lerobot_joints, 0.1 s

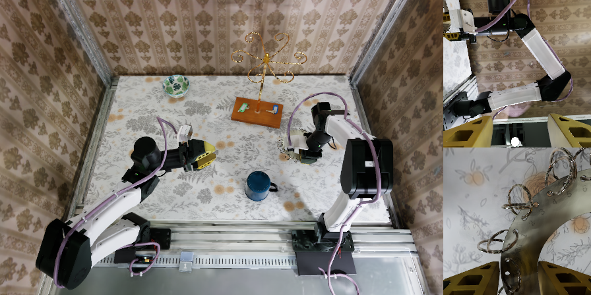R joints -2 100 65 -55 -12 -89, 302 -270 57, 0 20 -98, 100 -2 -1, 28. L joints -29 55 25 32 54 -89, 194 59 276, 17 -98 2, -3 1 100, 39. Camera -178 12 966, 49 2 -87, 2 -100 -2
{"right_j1.pos": -1.6, "right_j2.pos": 100.1, "right_j3.pos": 65.2, "right_j4.pos": -54.7, "right_j5.pos": -12.1, "right_j6.pos": -88.7, "right_grip.pos": 30, "left_j1.pos": -29.3, "left_j2.pos": 54.8, "left_j3.pos": 24.8, "left_j4.pos": 32.1, "left_j5.pos": 53.7, "left_j6.pos": -88.7, "left_grip.pos": 42}

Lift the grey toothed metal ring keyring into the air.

{"right_j1.pos": -1.4, "right_j2.pos": 97.9, "right_j3.pos": 67.1, "right_j4.pos": -58.8, "right_j5.pos": -12.1, "right_j6.pos": -88.6, "right_grip.pos": 0, "left_j1.pos": -29.3, "left_j2.pos": 54.8, "left_j3.pos": 24.8, "left_j4.pos": 32.1, "left_j5.pos": 53.7, "left_j6.pos": -88.7, "left_grip.pos": 43}
